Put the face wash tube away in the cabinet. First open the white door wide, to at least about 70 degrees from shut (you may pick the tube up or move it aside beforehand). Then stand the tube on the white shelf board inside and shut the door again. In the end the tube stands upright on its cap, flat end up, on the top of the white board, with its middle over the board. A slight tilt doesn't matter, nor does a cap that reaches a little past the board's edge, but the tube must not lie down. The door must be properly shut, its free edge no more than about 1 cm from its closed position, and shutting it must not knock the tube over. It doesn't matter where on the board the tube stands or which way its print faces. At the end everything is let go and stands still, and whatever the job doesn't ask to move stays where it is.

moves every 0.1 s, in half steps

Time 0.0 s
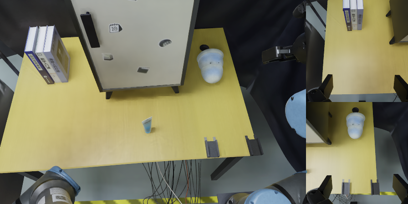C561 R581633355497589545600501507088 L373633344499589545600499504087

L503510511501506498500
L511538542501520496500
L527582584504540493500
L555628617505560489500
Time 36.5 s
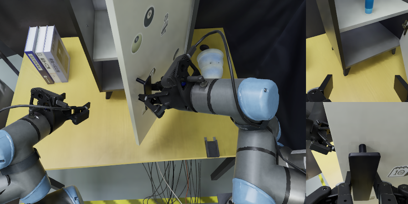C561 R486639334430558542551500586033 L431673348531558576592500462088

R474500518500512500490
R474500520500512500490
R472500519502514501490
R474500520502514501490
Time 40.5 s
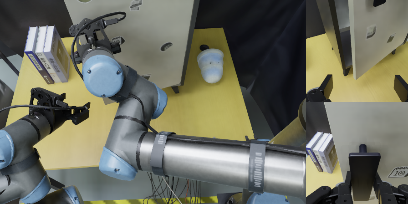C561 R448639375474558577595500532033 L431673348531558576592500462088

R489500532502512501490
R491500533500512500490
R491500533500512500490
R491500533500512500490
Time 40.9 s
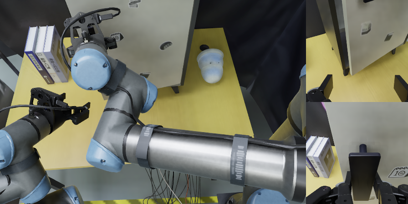C561 R446639381479558579597500525033 L431673348531558576592500462088

R491500533500512500490
R493500533500512500490
R493500533500512500490
R494500531502512501490
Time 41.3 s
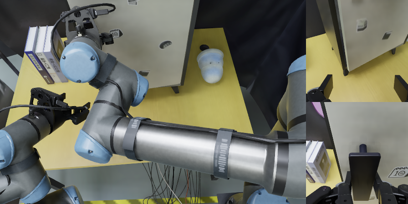C561 R444639386485558580598500518033 L431673348531558576592500462088

R494500531500512500490
R494500529500512500490
R495500526500510500490
R496500522502508501490
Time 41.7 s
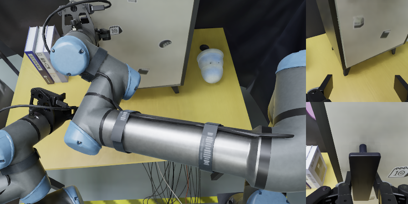C561 R443639391491558581599500512033 L431673348531558576592500462088

R498500516
R499500512
R498502508500502500490
R498502508
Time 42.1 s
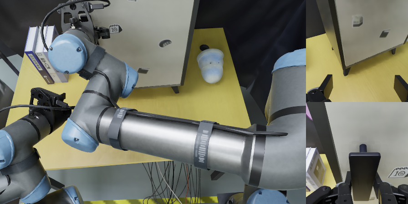C561 R443639392492557582599500510033 L431673348531558576592500462088

R498500506
R499500504
R499502502500502500529
R499502502500502500529
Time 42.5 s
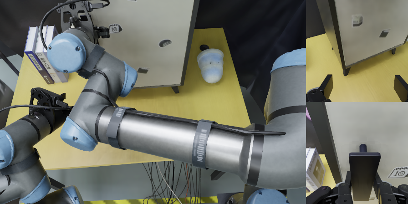C561 R443639393492557582600500509037 L431673348531558576592500462088

R499502502500502500529
R499502502500500500521
R500502500500500500509
hold
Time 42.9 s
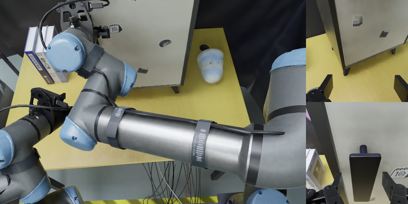C561 R443639393493557582600500509062 L431673348531558576592500462088

hold
hold
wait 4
R501484480500500500526
R503470459500500500526
